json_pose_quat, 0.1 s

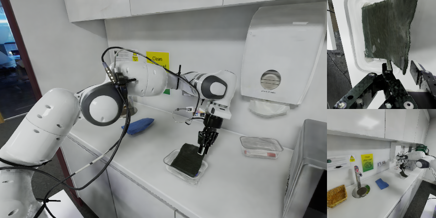R 597 -240 90, -41 3 -91, 91 -6 -42, 35. Camera 48 -543 578, 65 63 -42, 68 -73 -4
{"arm": {"position": [0.597, -0.240, 0.090], "rotation": [0.157, -0.714, -0.667, 0.143], "gripper": 0.035}}

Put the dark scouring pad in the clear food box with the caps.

{"arm": {"position": [0.597, -0.240, 0.091], "rotation": [0.157, -0.714, -0.668, 0.142], "gripper": 0.037}}
